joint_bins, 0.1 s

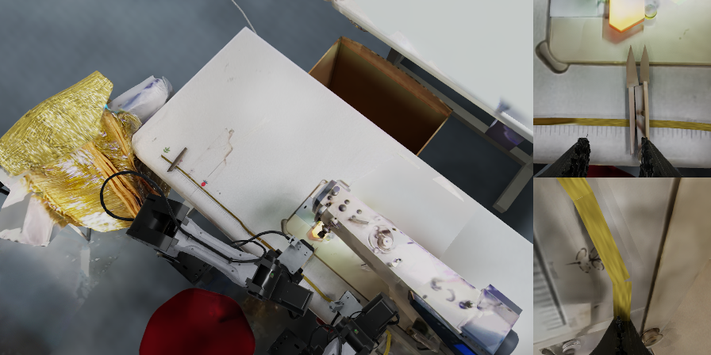R joints -6 53 22 -35 13 -98, 193 -291 30, 37 -27 -89, 93 3 37, 2. L joints -75 90 60 -52 -29 -73, 157 -29 87, 50 2 -87, 0 -100 -2, 34. Camera -8 -98 1341, 23 20 -95, 65 -76 0

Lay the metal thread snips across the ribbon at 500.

129 128 128 129 128 129 0 129 127 129 126 129 128 92
